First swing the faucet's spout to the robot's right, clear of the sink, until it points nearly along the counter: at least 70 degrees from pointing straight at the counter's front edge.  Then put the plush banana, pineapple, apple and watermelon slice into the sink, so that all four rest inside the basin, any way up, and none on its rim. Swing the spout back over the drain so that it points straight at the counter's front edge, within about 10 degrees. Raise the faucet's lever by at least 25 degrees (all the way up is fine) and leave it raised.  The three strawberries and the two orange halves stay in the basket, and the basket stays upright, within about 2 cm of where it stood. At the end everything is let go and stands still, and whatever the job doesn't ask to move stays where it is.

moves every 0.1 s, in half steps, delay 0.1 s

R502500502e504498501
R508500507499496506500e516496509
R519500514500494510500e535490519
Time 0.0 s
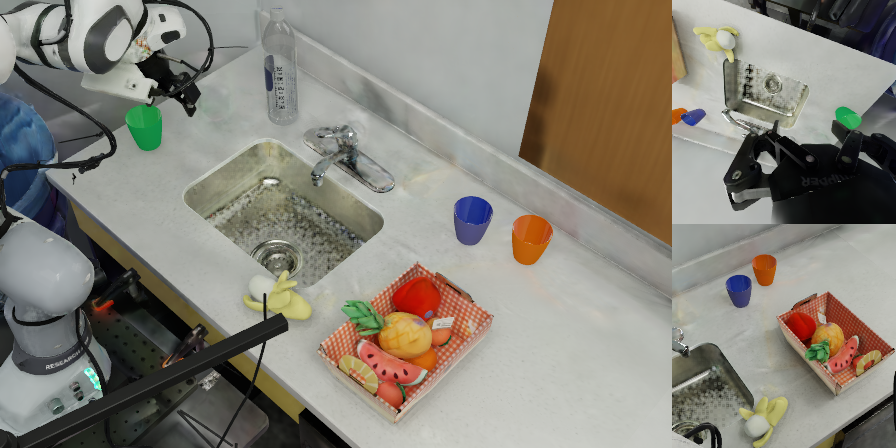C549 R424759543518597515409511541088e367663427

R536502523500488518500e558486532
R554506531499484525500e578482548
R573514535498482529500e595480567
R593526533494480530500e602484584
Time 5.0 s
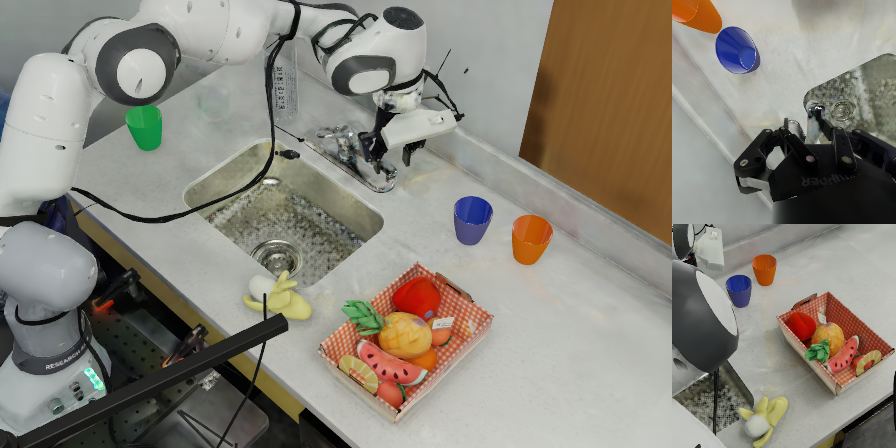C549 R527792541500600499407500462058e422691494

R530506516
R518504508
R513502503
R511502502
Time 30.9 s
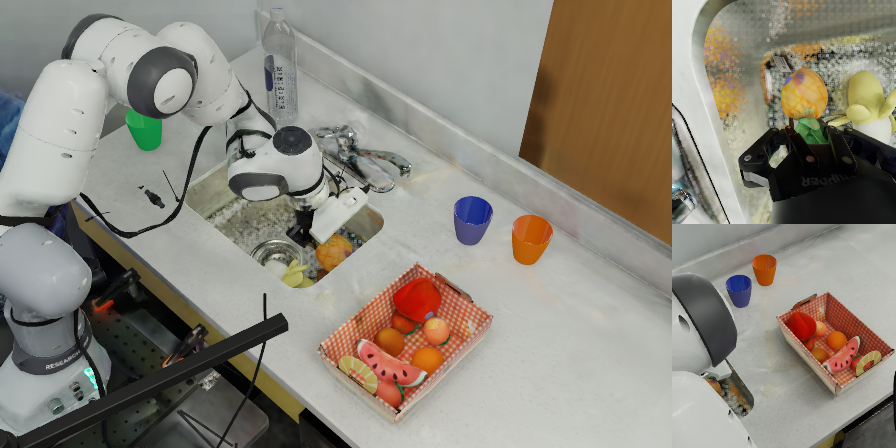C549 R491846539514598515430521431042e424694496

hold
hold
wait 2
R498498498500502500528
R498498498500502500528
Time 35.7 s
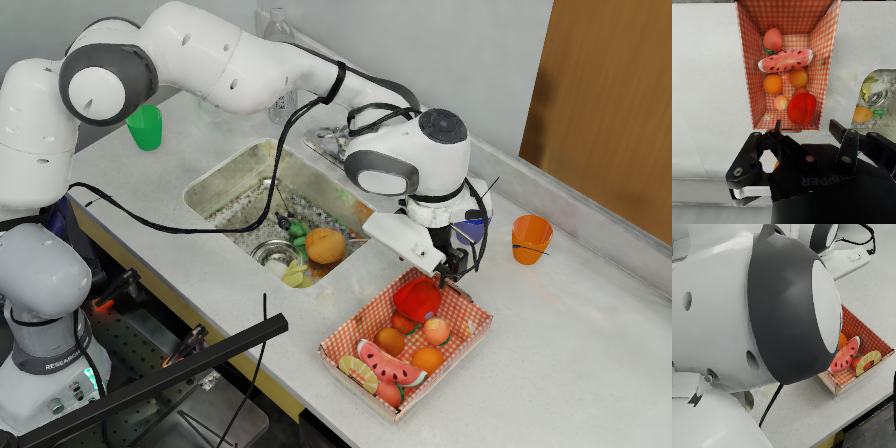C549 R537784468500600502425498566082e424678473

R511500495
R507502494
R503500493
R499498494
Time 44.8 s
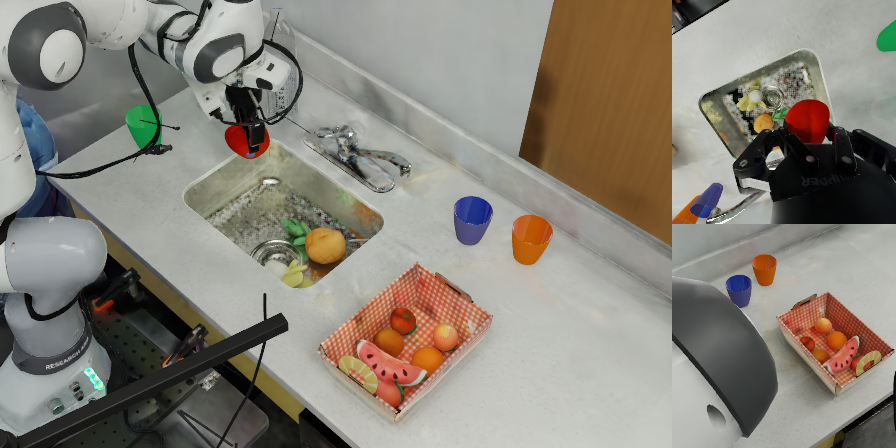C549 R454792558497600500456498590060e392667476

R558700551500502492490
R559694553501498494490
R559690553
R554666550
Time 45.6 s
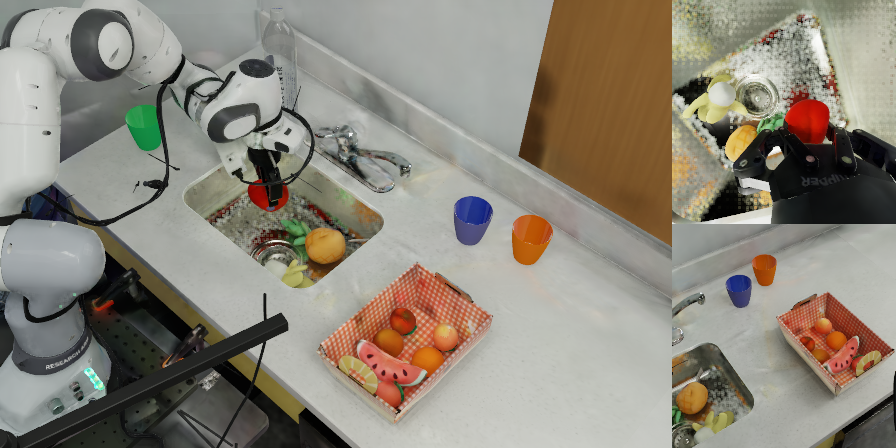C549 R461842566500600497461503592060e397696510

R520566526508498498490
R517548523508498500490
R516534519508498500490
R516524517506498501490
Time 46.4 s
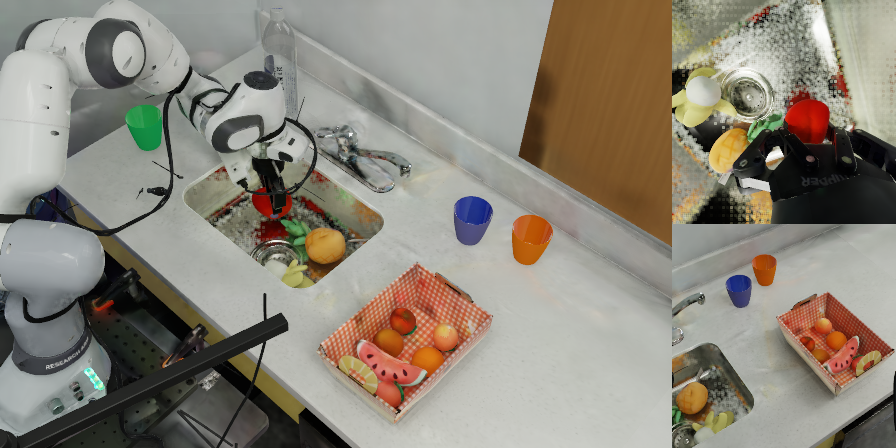C549 R463849568500600498460502592060e400703514

R510516506
R505510505
R501502504
R498498502
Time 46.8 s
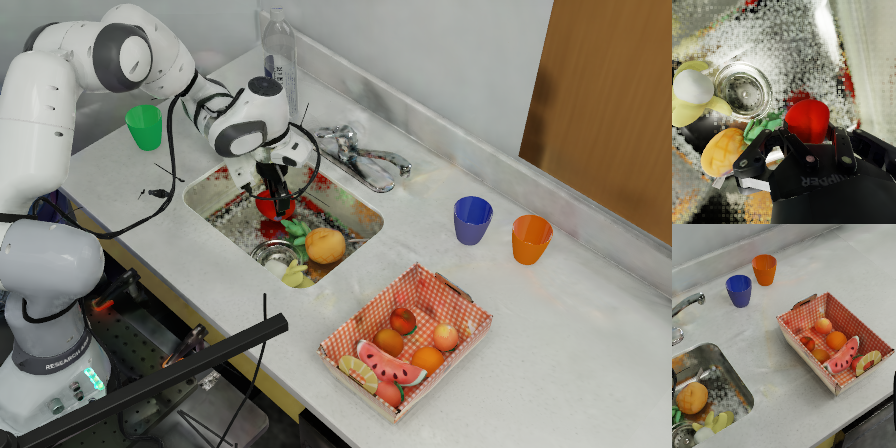C549 R464852569500600500460500592060e402705514

R498496500
R498496498
R498498498
R498498498
R498498498
R498498498
R498498498
R498498498
R498496498500500500528
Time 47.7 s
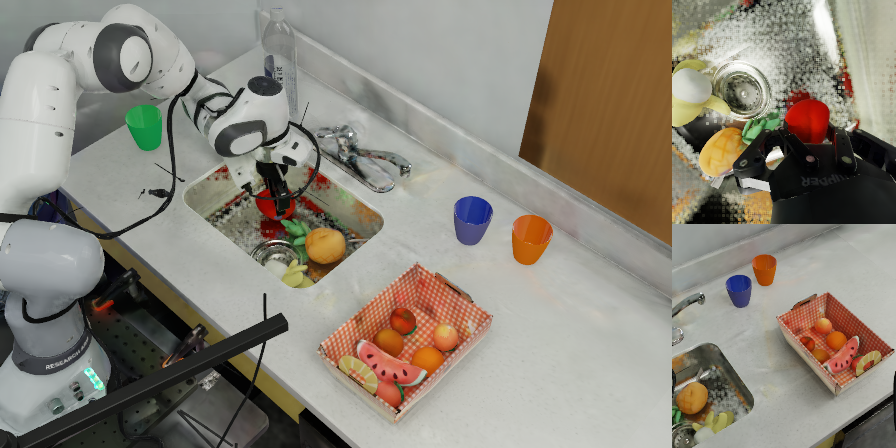C549 R464852569500600500460500592060e402705514

R498496498500500500528
R498496498500500500528
R498496498500500500520
R498496498500500500511
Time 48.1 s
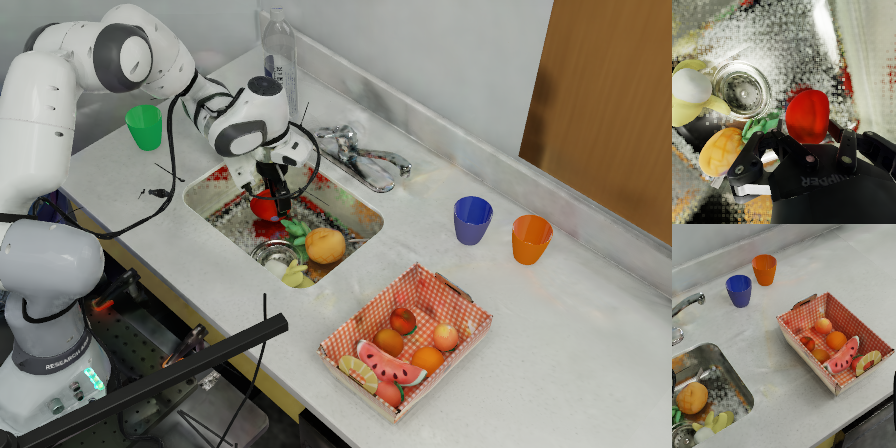C549 R464852569500600500460500592081e402705514

R498496498
R498496498
R500496498
R499496496
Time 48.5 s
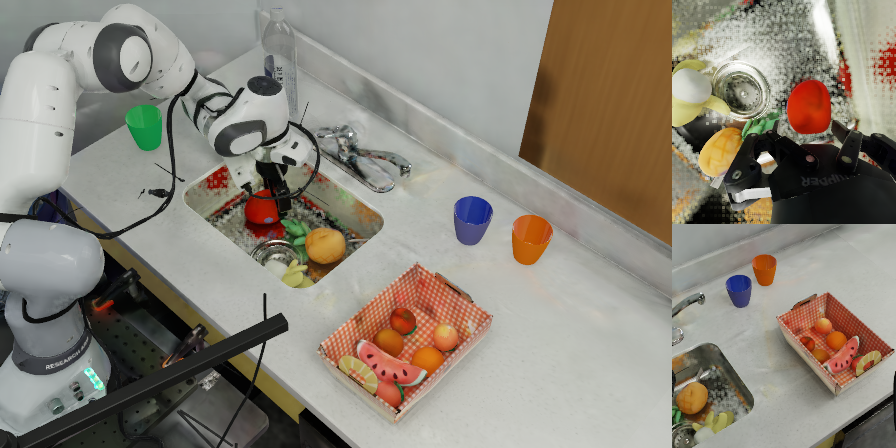C549 R464852570500600500460500592088e402705514

R499498496
R499498496
hold
hold
hold
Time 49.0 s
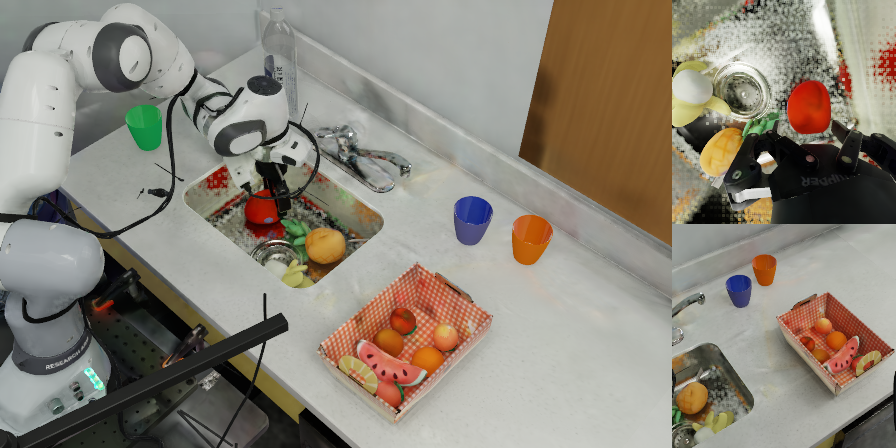C549 R464851569500600500460500592088e401705514

hold
R502488500500500500467
R502474500500500500467
R500434498500500500471
R499400496498500500481
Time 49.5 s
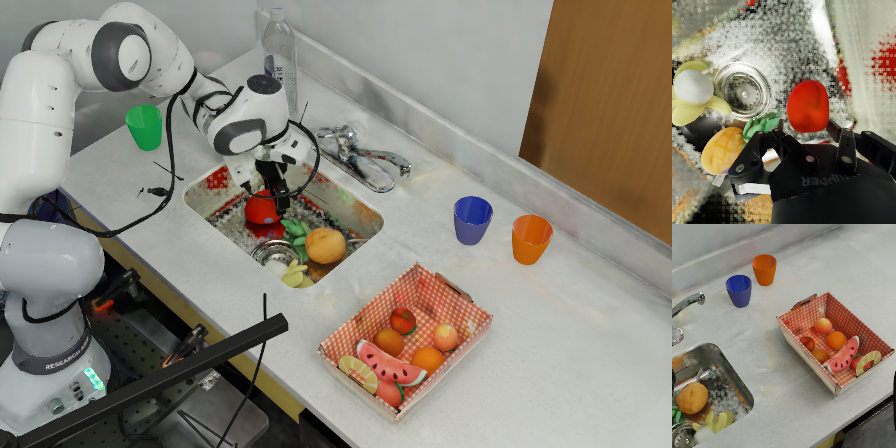C549 R464850570500600501460499592069e401703513

R486360485498498500491
R473334471
R460318458495502503500
R452314447493502506500
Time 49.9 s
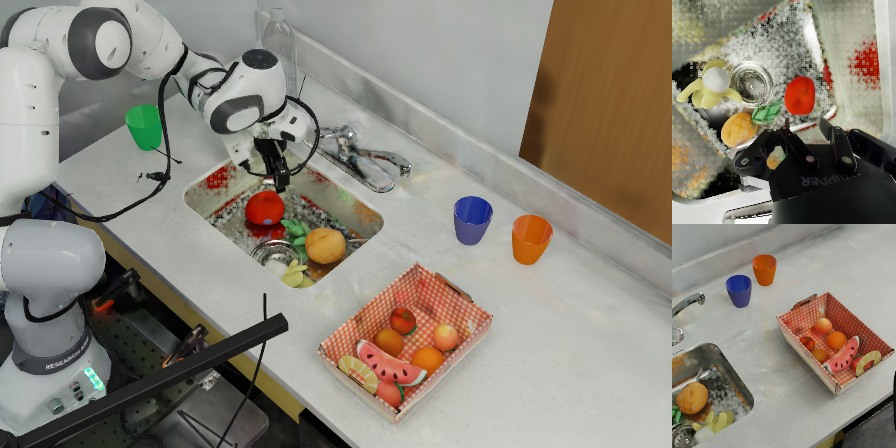C549 R465831570502600502459499591055e396692507

R452312449493512506500
R459314452491520506500
R477320442489528506500
R495326431489534505500
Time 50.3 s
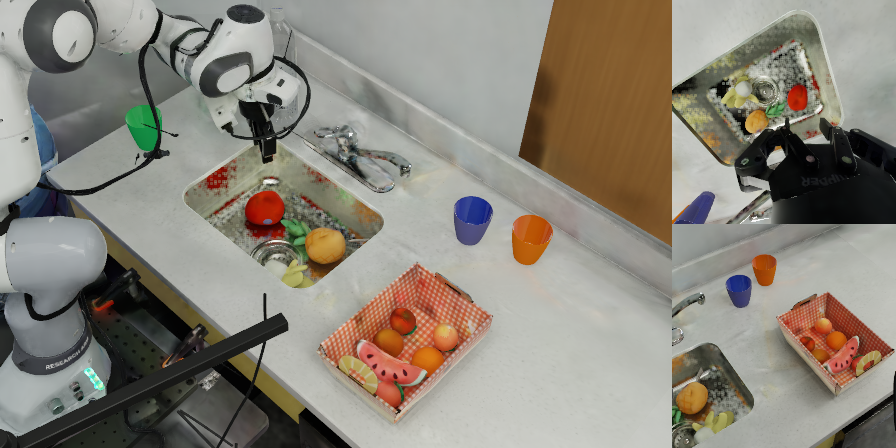C549 R460804566501600501463500593055e391676491

R531364397489538505500
R555398367488540503500
R576442344488540503500
R585468336488538503500
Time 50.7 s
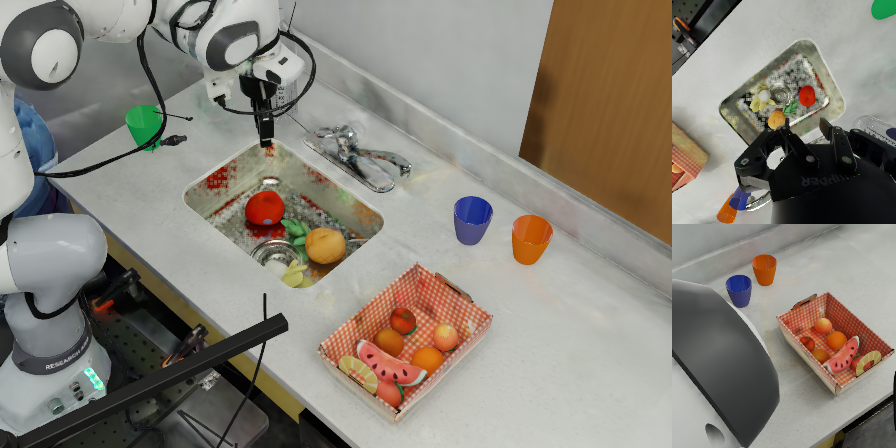C549 R464785552498600497479502598055e392667474

R589480337488536503500
R594484338488534501500
R596482340488534501500
R598480341487534499500
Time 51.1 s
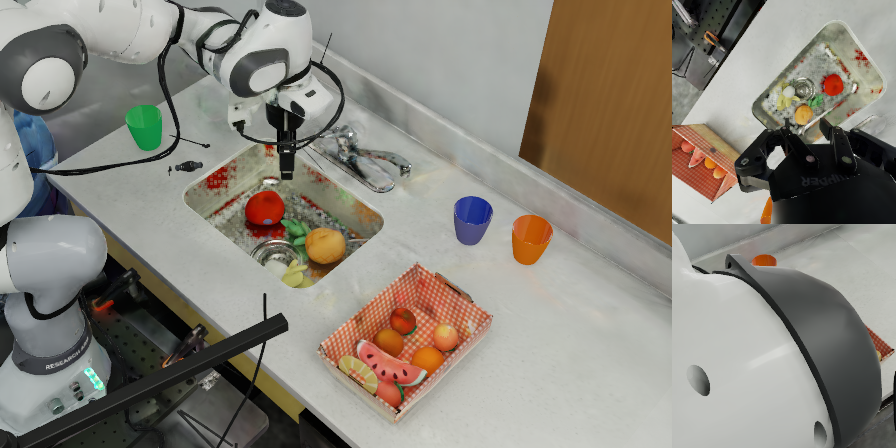C549 R475784531495600494493505600055e397664465

R600478341487534499500
R602478340487534499500
R604478340487532499500
R608478337485530499500
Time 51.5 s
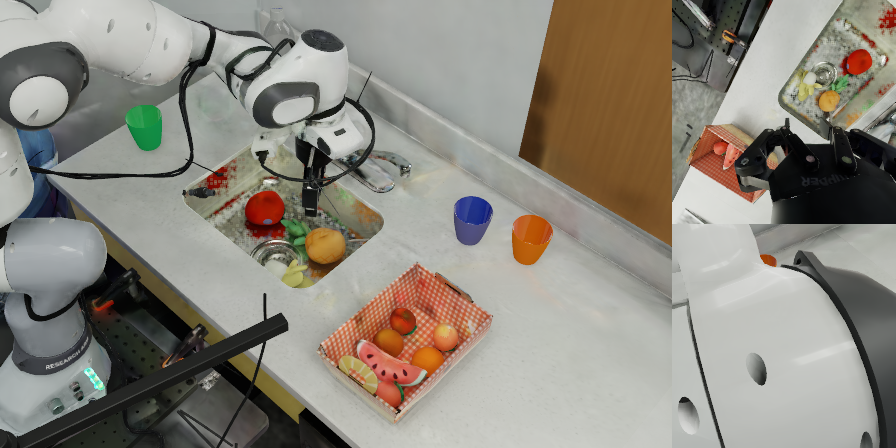C549 R490784505492599493512508599055e400664460

R612482338484530500500
R616484339484530501500
R619490341482530502500
R623496340480528502500
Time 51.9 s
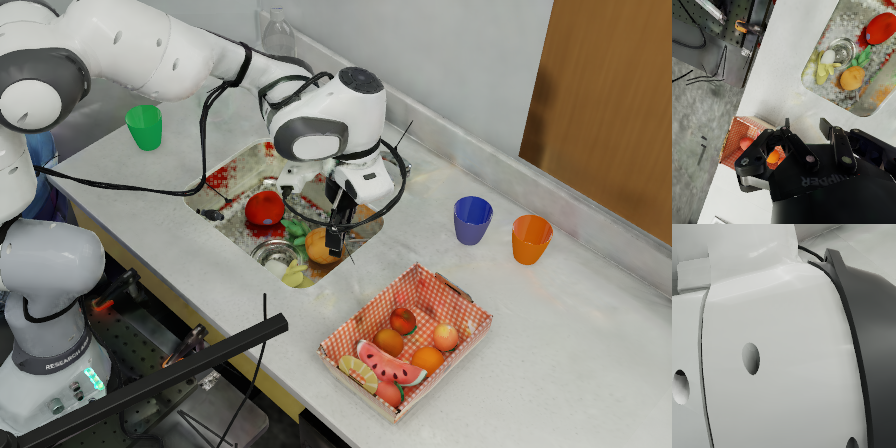C549 R503783481490599494528509596055e404665461

R618504347478526503500
R614510356478526503500
R599512380480522504500
R586512399483518506500
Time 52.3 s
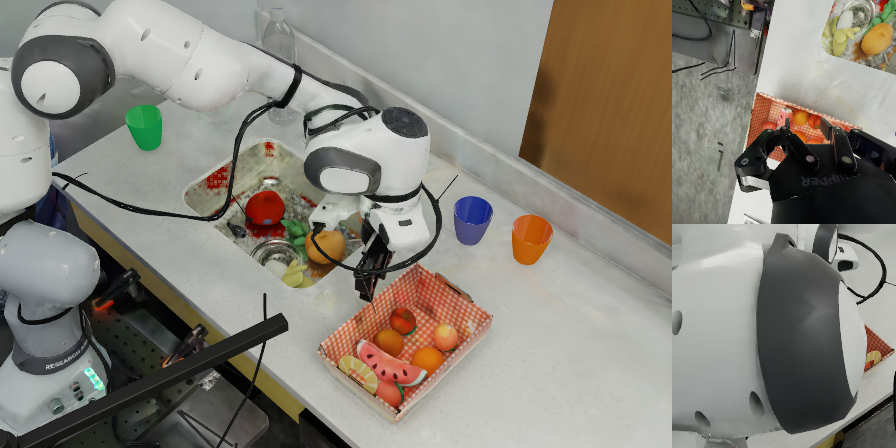C549 R516784459489599491542513590055e413671470

R569508430485512505500
R555504453487506505500
R540498477491502504500
R530496489493500504500
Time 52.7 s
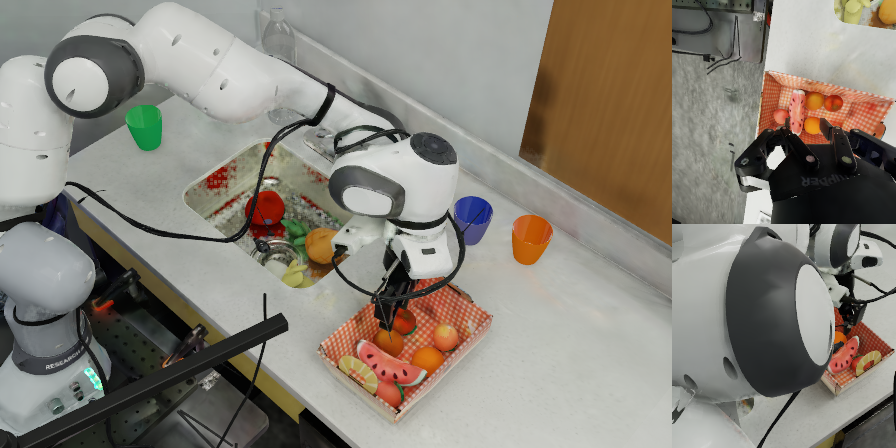C549 R524787447487598488548517586055e421677474

R523494495495500503500e523526520
R520492496495500505500
R519492494495500505500
R519490492493500504500
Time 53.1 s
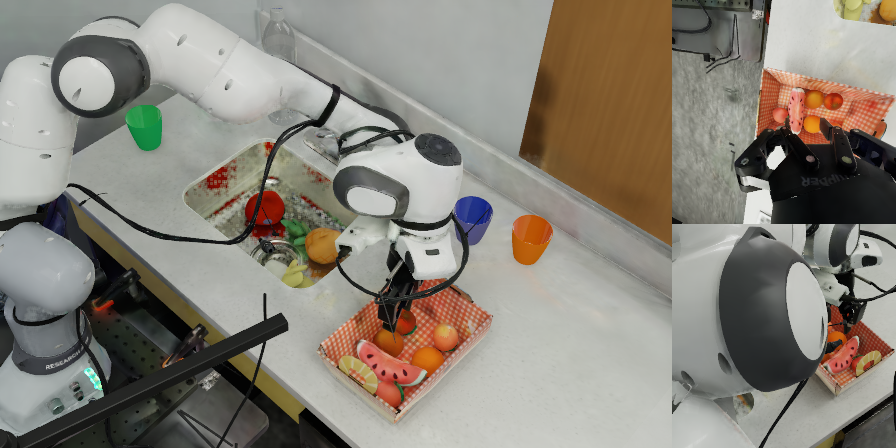C549 R525787448487598488548517586055e422678475

R519492492494500501500
R515494495
R510496498
R504496499
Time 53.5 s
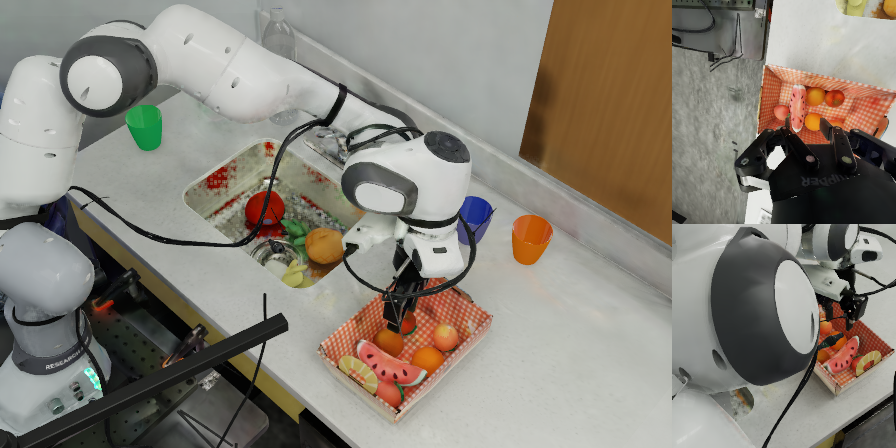C549 R527786447486598485548520585055e424680477

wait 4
R497500503
R497500503
R497500503
R497500503
R497500503
R495500503500492500500
R492500502498486500500
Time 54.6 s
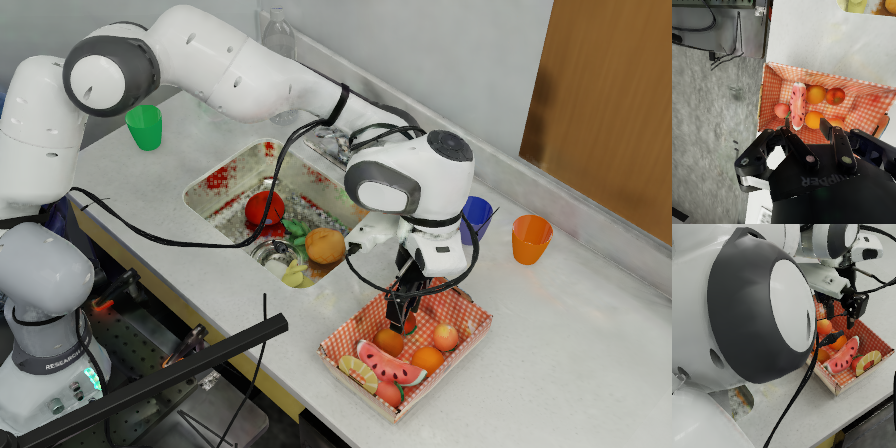C549 R527786446486598484548521585055e425681477

R490502500492468500500
R485502497488454501500
R484502493483442498500
R484502493481436498500
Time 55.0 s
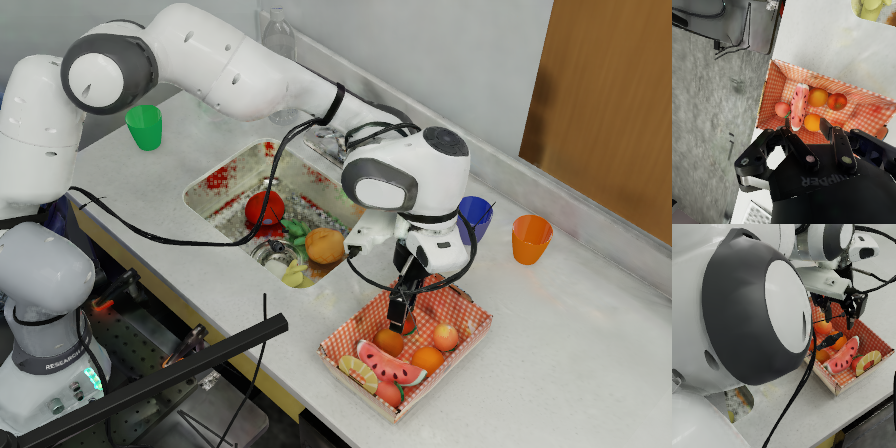C549 R526786446486597480534524591055e423680478

R482502494481432496500
R482502494483432498500
R485504495483430498500
R485504495485430497500
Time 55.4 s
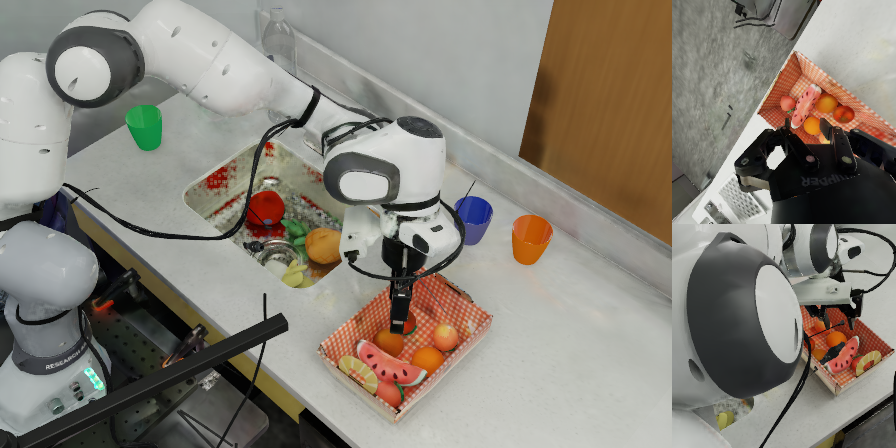C549 R524787445494594467504533594055e418677479

R489504496487432497500
R489506498487434497500
R489518496493450497500
R490528492497466497500
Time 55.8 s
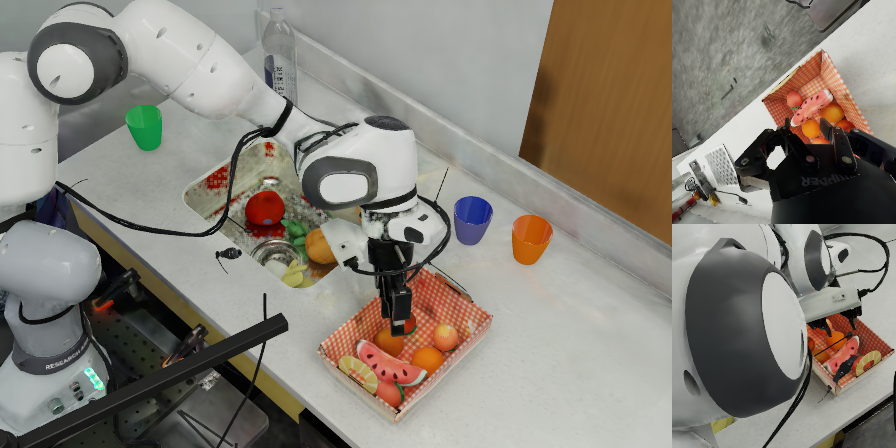C549 R523788444504591459477540589055e413674478

R497542486499478496500
R506548480499486496500
R513556477499490496500
R521562473499492496500
